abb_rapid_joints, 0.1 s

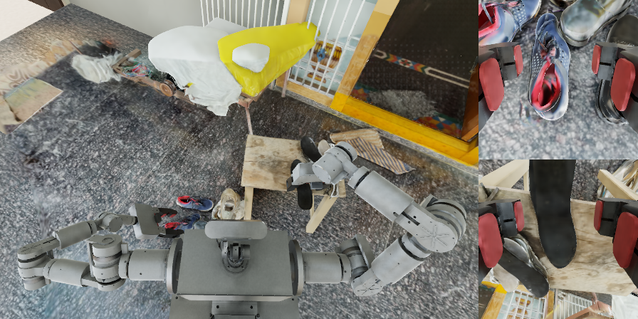R joints 69 75 131 90 146 -73 39, 356 -296 569, 24 1 -97, -4 100 0, 106. L joints 44 12 0 -113 -91 26 43, 320 344 123, 22 -53 -82, -92 -39 0, 106. Camera -144 1 1586, 53 -1 -85, 1 -100 2
T_ROB_R: MoveAbsJ [69.1,75.0,131.3,90.1,146.2,-73.2,38.8], vmax, fine, tool0;
T_ROB_R: g_MoveTo 106.0;
T_ROB_L: MoveAbsJ [44.3,12.0,-0.3,-113.1,-90.8,25.7,43.2], vmax, fine, tool0;
T_ROB_L: g_MoveTo 106.0;

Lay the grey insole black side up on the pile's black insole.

T_ROB_R: MoveAbsJ [73.8,73.8,129.4,95.6,147.8,-73.5,43.3], vmax, fine, tool0;
